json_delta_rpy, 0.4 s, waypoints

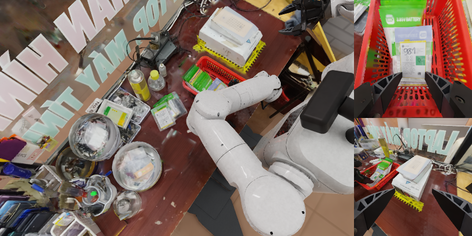R 258 -514 212, 70 41 -59, 51 -86 0, 89. L 249 -168 39, 37 2 -93, 5 -100 0, 59. Camera 189 290 1052, 18 -21 -96, -78 -62 -1

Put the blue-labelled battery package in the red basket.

{"left": {"position": {"x": -0.6, "y": -0.9, "z": -2.4}, "rotation": {"roll": -0.2, "pitch": 0.0, "yaw": 0.0}, "grip": 0.81}}
